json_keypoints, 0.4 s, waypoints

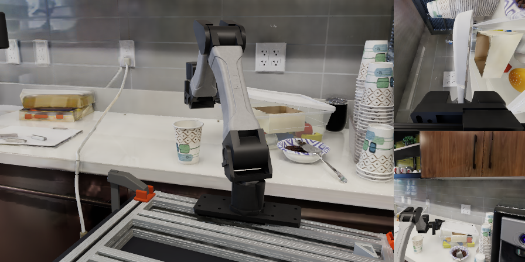R 553 146 187, 76 -65 0, 2 2 -100, 11. Camera -630 -86 374, 92 27 -27, 29 -96 0
{"arm": {"points": [462.5, 224.0, 186.3, 553.0, 145.3, 202.2, 553.6, 145.8, 171.3]}}

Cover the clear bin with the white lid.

{"arm": {"points": [458.8, 225.9, 172.7, 550.6, 148.3, 181.8, 550.3, 148.3, 161.8]}}
